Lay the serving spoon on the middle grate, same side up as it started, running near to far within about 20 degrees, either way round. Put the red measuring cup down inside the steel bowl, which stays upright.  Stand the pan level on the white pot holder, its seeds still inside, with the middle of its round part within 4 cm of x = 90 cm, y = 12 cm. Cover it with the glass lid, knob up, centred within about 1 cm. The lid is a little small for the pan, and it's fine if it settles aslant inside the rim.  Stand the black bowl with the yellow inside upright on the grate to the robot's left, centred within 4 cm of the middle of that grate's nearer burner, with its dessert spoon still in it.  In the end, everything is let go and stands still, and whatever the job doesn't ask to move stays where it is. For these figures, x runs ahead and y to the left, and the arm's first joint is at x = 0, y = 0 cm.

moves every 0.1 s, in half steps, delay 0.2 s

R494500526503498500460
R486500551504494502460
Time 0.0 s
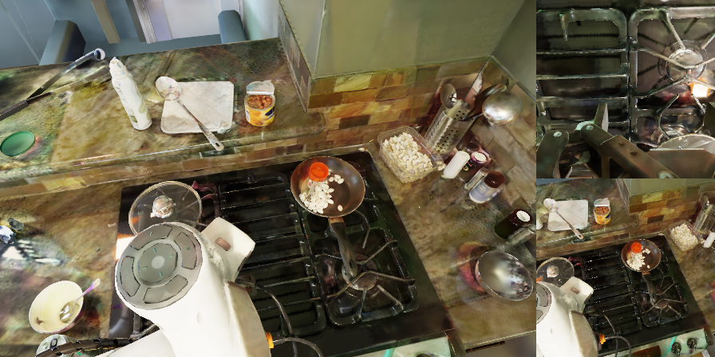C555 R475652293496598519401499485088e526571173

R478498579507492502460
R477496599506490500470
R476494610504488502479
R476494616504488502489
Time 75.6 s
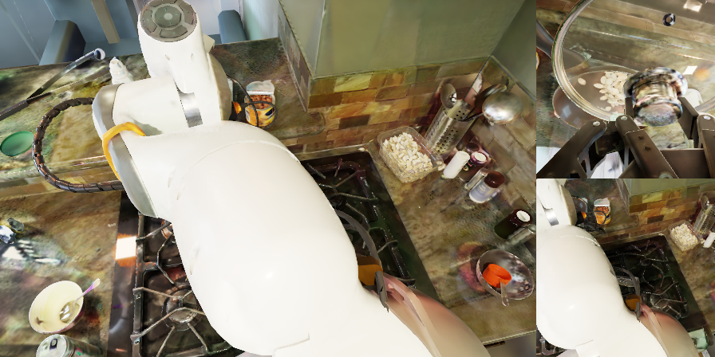C555 R452632395480587546409501459044e506568254

R485502600
R485502605503502503490
R483502612
R486500594
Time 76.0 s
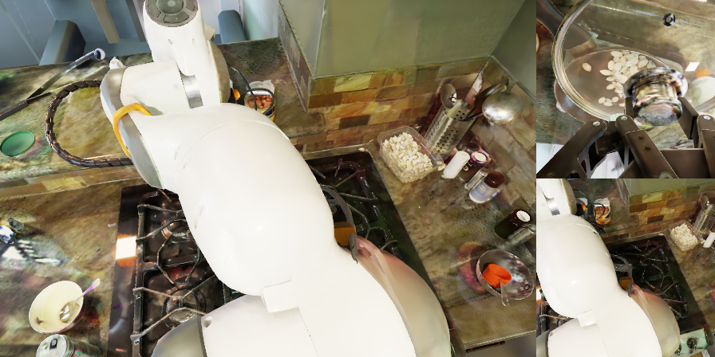C555 R451633406481587546408501460044e504575264

R483500591
R485500584
R484496580
R486494573504500502490
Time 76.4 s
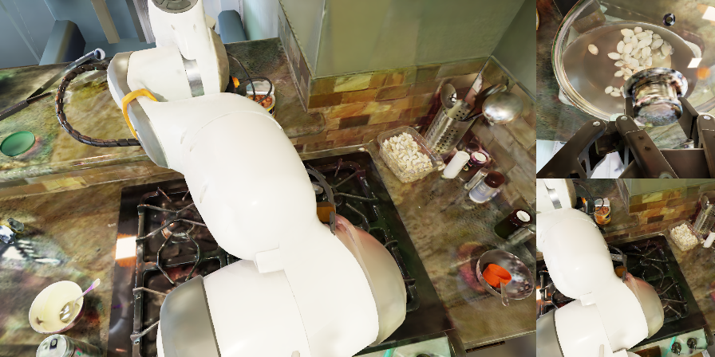C555 R450634415481587546408500461044e502582272

R487494561
R489492554
R489492549
R492490546505500503490
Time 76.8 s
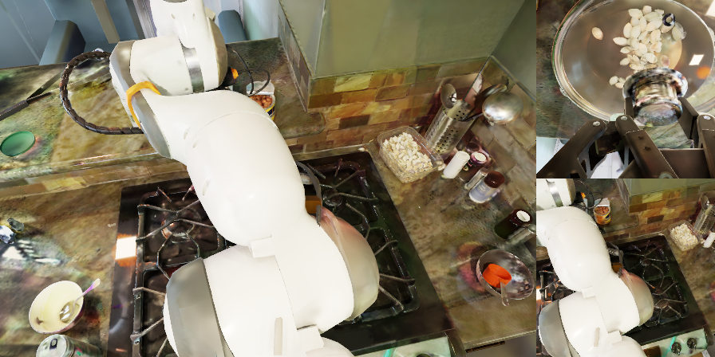C555 R449635422482587546408501462044e500590279

R495490544505500503490
R497490542
R497492542
R497492537
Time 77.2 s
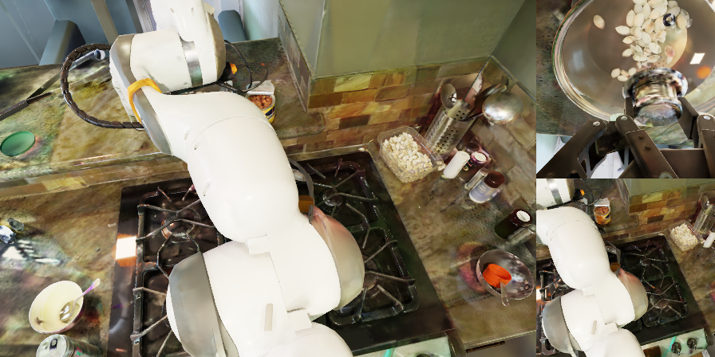C555 R449634425482587546407501462044e499595282

R496494532
R497494527
R497494521
R499494517
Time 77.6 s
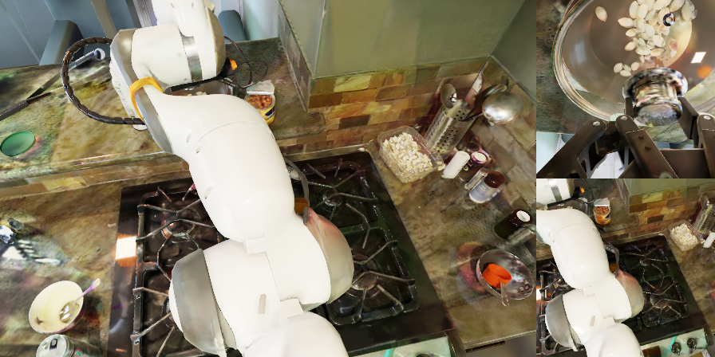C555 R449634428482587546407500463044e498600285

R500494516
R500496513
R501500510
R500500506
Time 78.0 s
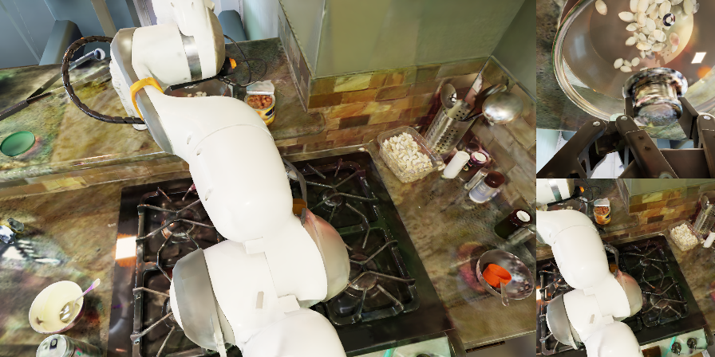C555 R449633429482586547407501462044e497602286

hold
hold
hold
hold
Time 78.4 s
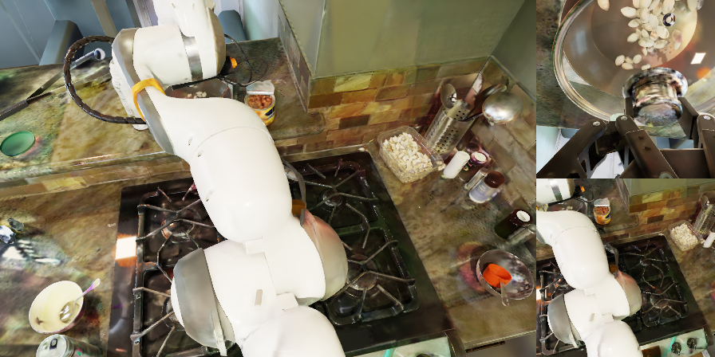C555 R449633430481586548408501462044e497604286

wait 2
R502516506
R503532510
R502544511
R501548510
R498546507
R497532503
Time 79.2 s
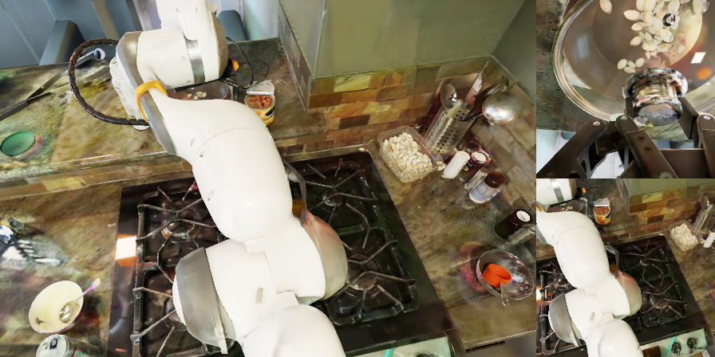C555 R450637431481586547408501462044e497605287

R497524497
R497520497
R499520496
R498522494
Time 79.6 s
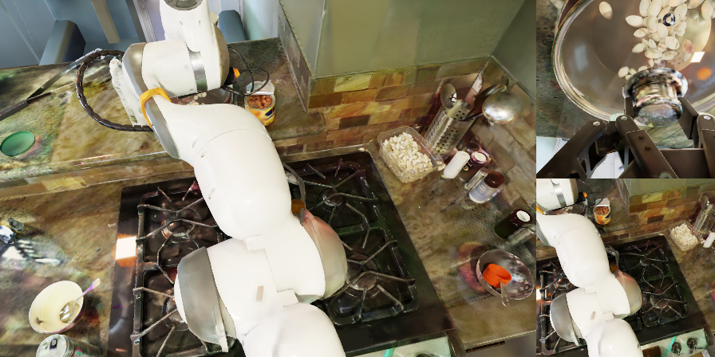C555 R449642432481586548408501462044e497605287

R499522493
R499520493
R501514492
R501508492
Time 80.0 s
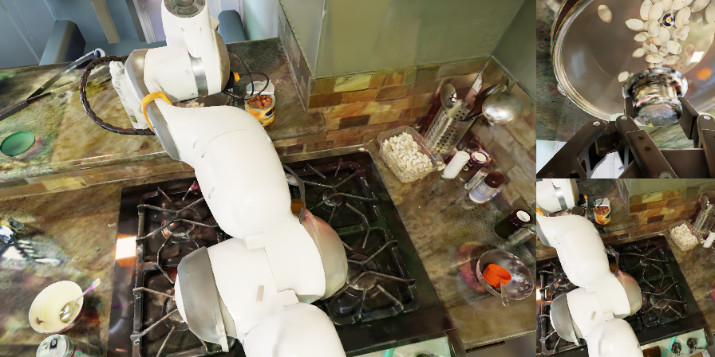C555 R449645433481586548408501462044e497605287

R499502490
R501502492
R499502490
R501502492
R501504489
